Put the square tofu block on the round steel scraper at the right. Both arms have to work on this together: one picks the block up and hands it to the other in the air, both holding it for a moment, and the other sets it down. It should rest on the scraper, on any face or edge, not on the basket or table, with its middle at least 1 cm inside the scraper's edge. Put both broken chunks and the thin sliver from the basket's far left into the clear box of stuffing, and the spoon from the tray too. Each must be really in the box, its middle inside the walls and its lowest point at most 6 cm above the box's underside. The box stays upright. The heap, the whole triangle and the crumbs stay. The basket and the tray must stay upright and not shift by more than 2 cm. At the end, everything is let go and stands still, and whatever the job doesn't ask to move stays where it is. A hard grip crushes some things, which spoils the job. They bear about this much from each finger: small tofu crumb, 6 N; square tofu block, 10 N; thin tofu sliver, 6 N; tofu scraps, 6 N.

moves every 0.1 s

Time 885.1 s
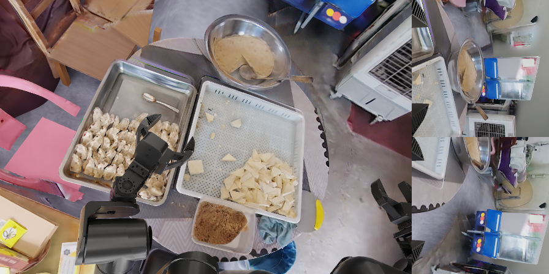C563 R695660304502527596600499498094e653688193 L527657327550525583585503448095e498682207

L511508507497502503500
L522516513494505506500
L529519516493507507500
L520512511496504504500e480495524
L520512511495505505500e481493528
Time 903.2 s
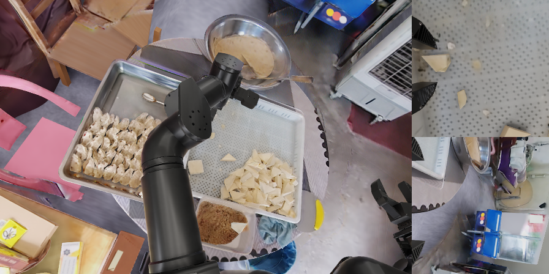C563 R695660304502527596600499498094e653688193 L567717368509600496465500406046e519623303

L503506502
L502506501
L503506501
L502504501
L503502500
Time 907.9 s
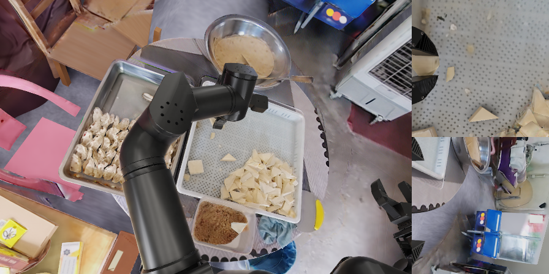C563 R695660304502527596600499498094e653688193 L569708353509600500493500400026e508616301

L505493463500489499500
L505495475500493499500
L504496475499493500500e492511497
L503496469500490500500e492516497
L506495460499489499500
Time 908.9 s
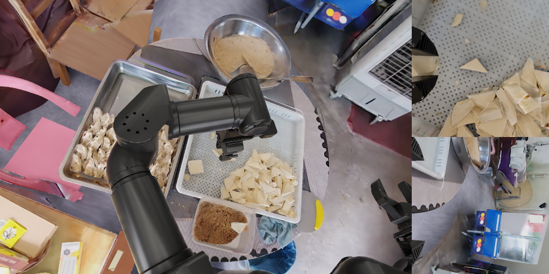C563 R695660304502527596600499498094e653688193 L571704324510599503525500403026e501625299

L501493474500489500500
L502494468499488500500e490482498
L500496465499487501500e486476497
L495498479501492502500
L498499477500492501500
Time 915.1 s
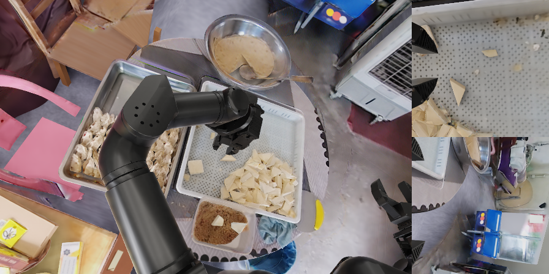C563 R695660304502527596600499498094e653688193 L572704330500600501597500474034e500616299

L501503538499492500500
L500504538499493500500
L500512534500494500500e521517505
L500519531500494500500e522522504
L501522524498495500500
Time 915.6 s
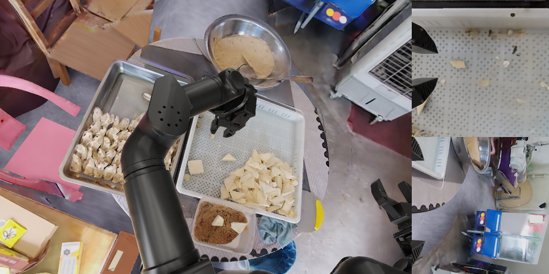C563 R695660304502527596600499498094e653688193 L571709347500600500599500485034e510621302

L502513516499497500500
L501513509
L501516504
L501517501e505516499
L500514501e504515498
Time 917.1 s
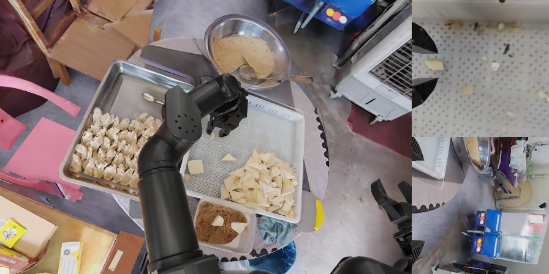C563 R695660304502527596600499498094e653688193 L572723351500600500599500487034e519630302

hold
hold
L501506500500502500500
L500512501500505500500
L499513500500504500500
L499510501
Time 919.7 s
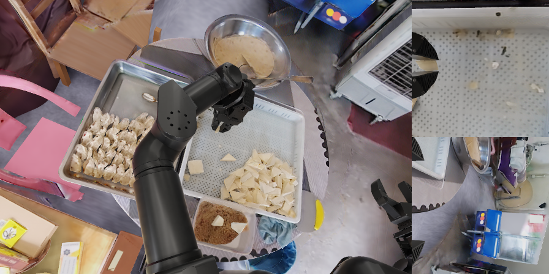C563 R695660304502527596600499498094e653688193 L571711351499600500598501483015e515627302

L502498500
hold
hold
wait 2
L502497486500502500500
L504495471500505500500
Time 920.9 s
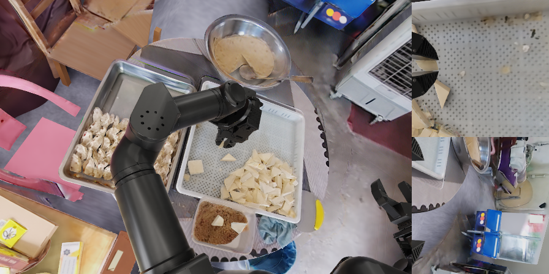C563 R695660304502527596600499498094e653688193 L574708335499600500597501474015e504626300

L504497477500504500500
L504497476499504500500
L503495470500505500500
L506494462500507500500
L503497477500504500500e495492499
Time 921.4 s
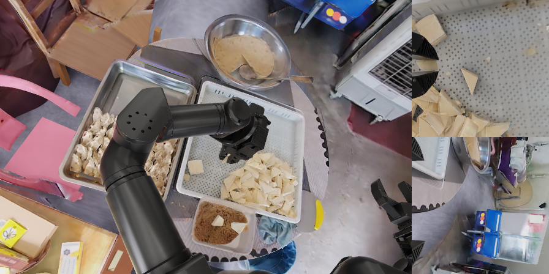C563 R695660304502527596600499498094e653688193 L576705320500600500594500466015e499625298

L503497476499504500500e496491500
L502496471500505501500
L504495462500507500500
L502498476500504500500
L502498477500504500500
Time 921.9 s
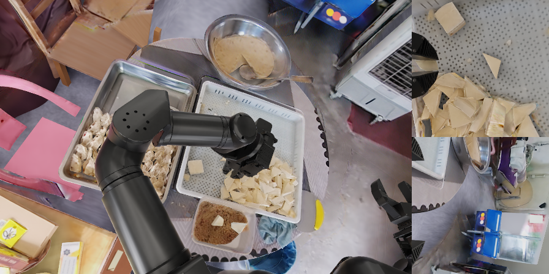C563 R695660304502527596600499498094e653688193 L578703307500600500591500459015e497623297

L503497470500505501500e500491501
L504495461499507500500e502489502
L502497477500505500500
L502498477500505501500
L503497470500505501500
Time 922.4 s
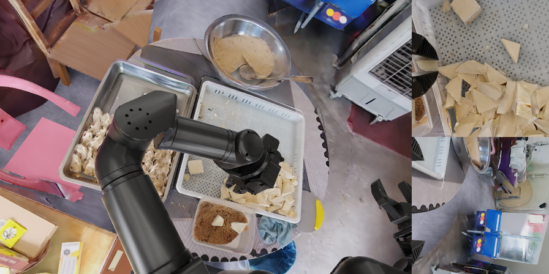C563 R695660304502527596600499498094e653688193 L579700294500600500588500452015e497620298

L505496461500507500500
L504497461500507500500e509492504
L504498460500507500500e513490505
L504497461500507501500
L502499476499505501500
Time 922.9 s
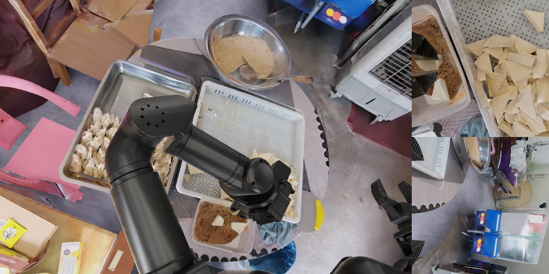C563 R695660304502527596600499498094e653688193 L582698276500600500582500443015e502618300

L502501476499505500500
L503502469500505500500e517495505
L504502460500507501500e525494507
L502514470500505501500
L501527477500503500500
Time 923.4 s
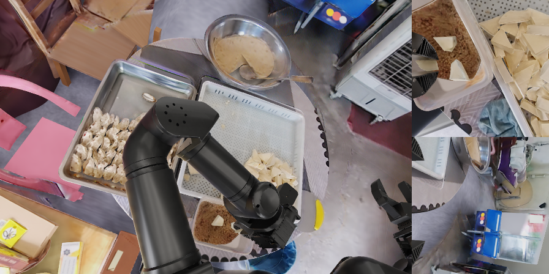C563 R695660304502527596600499498094e653688193 L584700263500600501578500438015e510618302

L499531480
L498519485e515500503
L498517493e513494502
L498517501
L498519500
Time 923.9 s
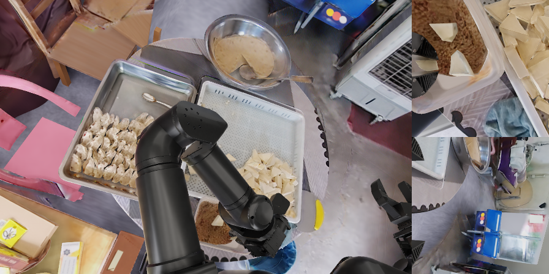C563 R695660304502527596600499498094e653688193 L584712259500600500578500437015e516621303

L499516499
L498513498
L498510499e508497501
L499509499e509495501
L499508501
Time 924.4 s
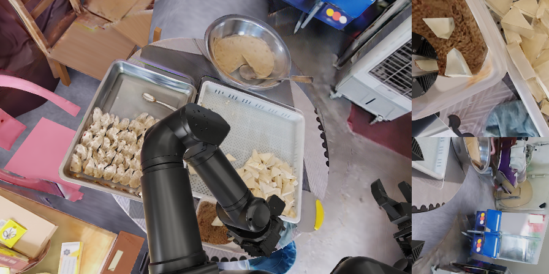C563 R695660304502527596600499498094e653688193 L584717258500600500578500437015e518621303

L499508500
L499508499
L499507499
L499504499
L499502499
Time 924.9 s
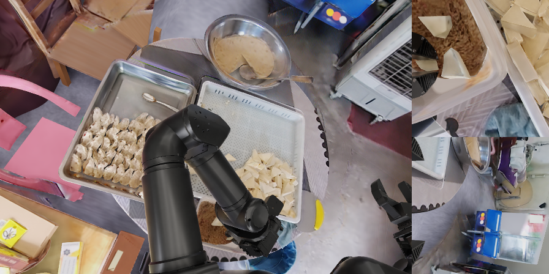C563 R695660304502527596600499498094e653688193 L584719258500600500578500437015e519622303

hold
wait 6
L500500500500501500509
L500500500500501500509
L500500501500500500507
hold
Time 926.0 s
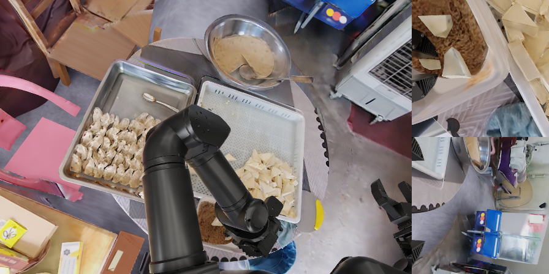C563 R695660304502527596600499498094e653688193 L584719258500600500577500436023e519622303

hold
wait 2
L500476500
L500452500
L498443512501504499500
L492448522501506499500
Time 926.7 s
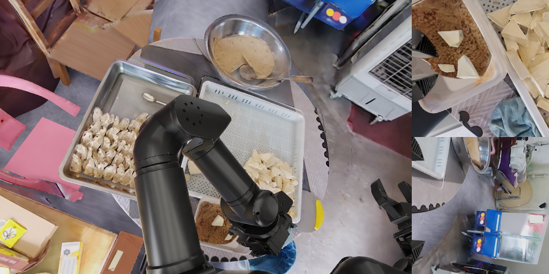C563 R695660304502527596600499498094e653688193 L581703260498600499575500434023e513613302

L488469532502507499500
L486488535502508499500
L483499535502508500500
L488500524501505500500
L487500524501506500500
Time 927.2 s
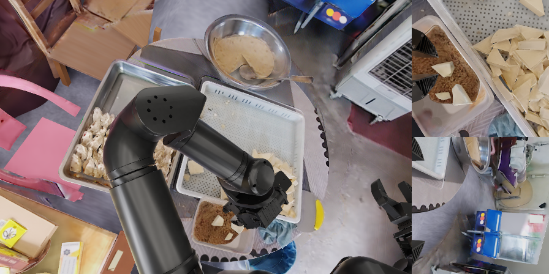C563 R695660304502527596600499498094e653688193 L575698274499600501565501424023e501605299

L484500528501509500500
L482500535501509501500
L488500524501505501500
L487500525501505500500
L484501527501509500500
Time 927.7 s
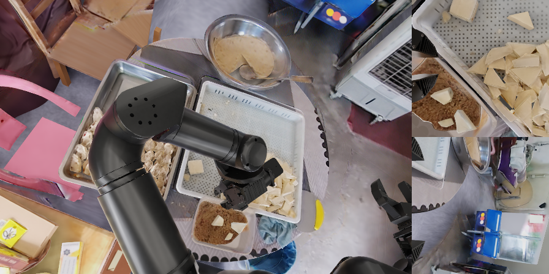C563 R695660304502527596600499498094e653688193 L567698287499600502553502415023e496604296

L482500535502509500500
L489499523501506500500e492506497
L489499524501505500500e493507498
L486500527501508500500
L483499534501509500500
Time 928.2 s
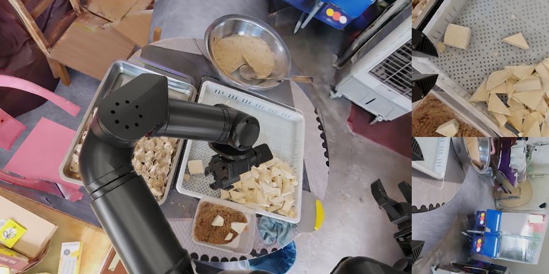C563 R695660304502527596600499498094e653688193 L559698301499600504540504408023e492606295

L489499523501506500500
L489500523501506500500
L485501527500509500500
L483499533501509499500
L490499521501506499500e494498496
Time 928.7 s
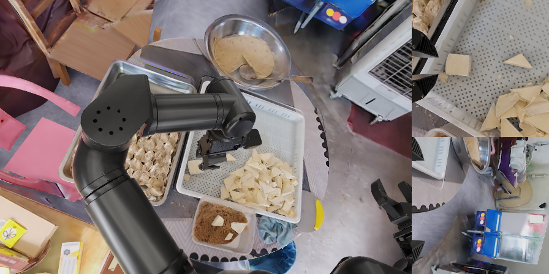C563 R695660304502527596600499498094e653688193 L552698315499600506527506404023e489610294

L490499519500506499500e494493496
L485500527501509501500
L481499531502509501500
L489500518501507500500
L487501519500507500500
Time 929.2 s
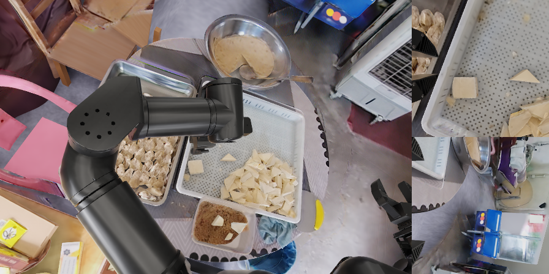C563 R695660304502527596600499498094e653688193 L545698328501600507514507401023e485607291

L485501526500509500500e494485494
L479501531501509501500e493486493
L483501522501506501500
L485501521501506501500
L484501527501509500500
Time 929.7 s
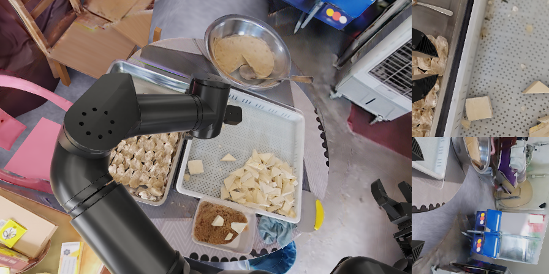C563 R695660304502527596600499498094e653688193 L539699339501600508500508400023e482603289

L480501532501509500500
L484501522500505501500
L485501522501506501500
L485501528501509500500
L480501532501509500500
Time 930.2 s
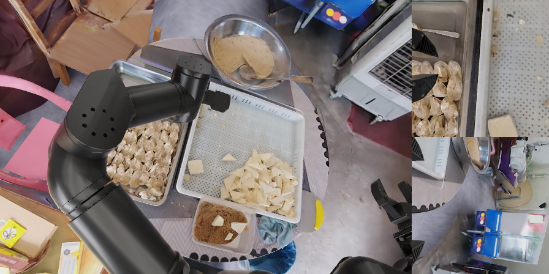C563 R695660304502527596600499498094e653688193 L530698354503600509483509402023e481603288

L485501522501506501500
L486503522500506501500e502509503
L486504527500509500500e505512506
L481504533501508500500
L487502522501506500500
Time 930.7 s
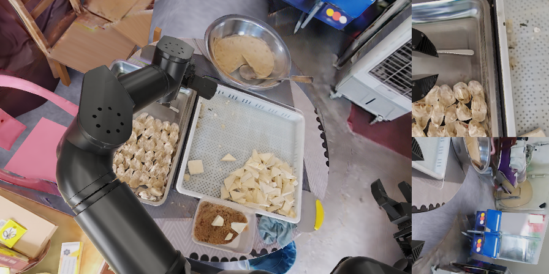C563 R695660304502527596600499498094e653688193 L522700367503599510470510405023e484607290

L491511520501504500500
L492521522500504500500
L489526523500503501500
L492518515
L498518507
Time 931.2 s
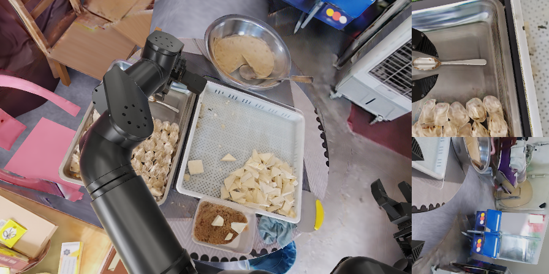C563 R695660304502527596600499498094e653688193 L517708376503599510466510407023e491613295

L502519504
L502520502
L502516502
L503512501
L503510501
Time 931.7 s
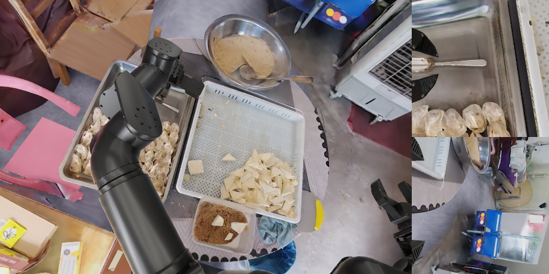C563 R695660304502527596600499498094e653688193 L517716377503599510466510407023e495618297

L503508501
L503507501
L503507501
L503507501
L503507501e501509500
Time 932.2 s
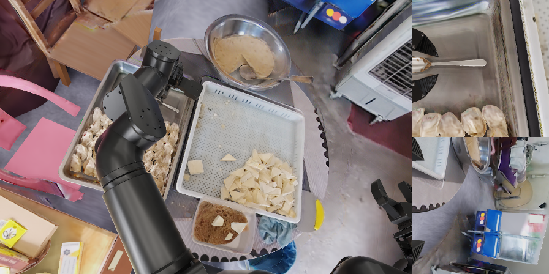C563 R695660304502527596600499498094e653688193 L517719378502599510465510407023e496620297

L503504500e499507499
L503502499
hold
hold
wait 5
L504508500500499500500
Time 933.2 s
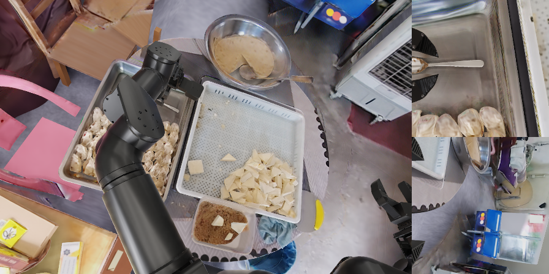C563 R695660304502527596600499498094e653688193 L518720378503599510465511407023e496622297

L509516500500497500500
L509517500
L505513501
L501509502
L502507501
